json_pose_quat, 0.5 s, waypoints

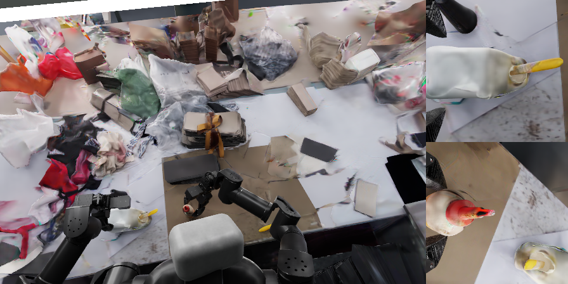R 327 88 54, -35 51 -79, 82 57 0, 58. L 291 420 158, 0 0 -100, -100 -7 0, 92. Camera 57 -19 1247, 48 -2 -88, -4 -100 0
{"right": {"position": [0.327, 0.088, 0.054], "rotation": [0.288, -0.438, -0.838, -0.151], "gripper": 0.058}, "left": {"position": [0.291, 0.420, 0.158], "rotation": [0.001, 0.731, -0.682, 0.001], "gripper": 0.092}}

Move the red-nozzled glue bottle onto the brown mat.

{"right": {"position": [0.325, 0.089, 0.055], "gripper": 0.092}, "left": {"rotation": [0.002, 0.731, -0.682, 0.000]}}
